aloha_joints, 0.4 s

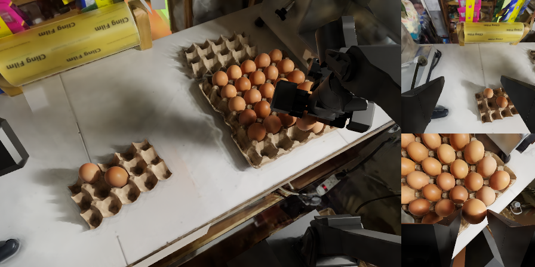R joints -25 75 55 -53 6 19, 237 -361 121, 22 -23 -95, -71 -70 0, 37. L joints -2 70 75 -45 0 -1, 351 219 290, 76 -3 -65, -3 -100 1, 86. Camera 70 5 611, 43 -23 -87, -47 -88 1
[-0.027, 1.225, 1.302, -0.784, 0.008, -0.010, 1.00, -0.434, 1.302, 0.963, -0.931, 0.113, 0.338, 0.43]

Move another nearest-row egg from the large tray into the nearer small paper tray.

[-0.027, 1.225, 1.302, -0.784, 0.008, -0.010, 1.00, -0.435, 1.293, 1.018, -0.990, 0.109, 0.335, 0.38]
